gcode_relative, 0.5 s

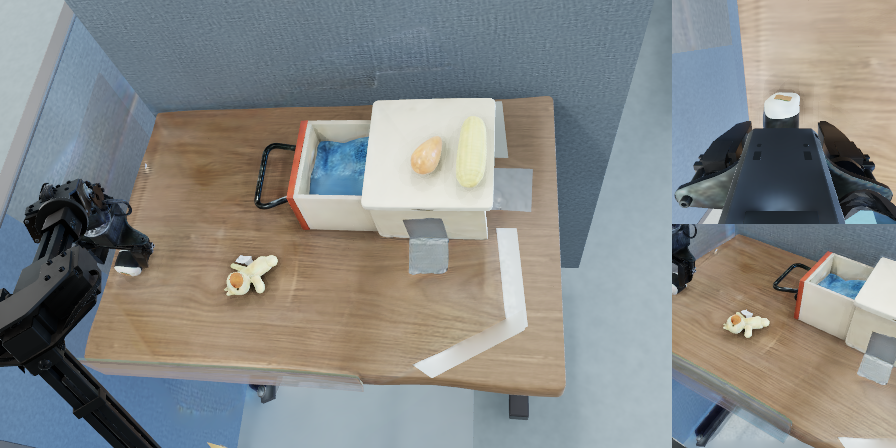R 297 245 50, 0 16 -99, 3 -99 -16, 55. Camera 12 -250 767, 42 26 -87, 15 -97 -21

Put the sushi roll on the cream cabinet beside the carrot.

G91 G1 X-1.5 Y5.9 Z-25.2 A0.0 B0.4 C0.0 S24.5
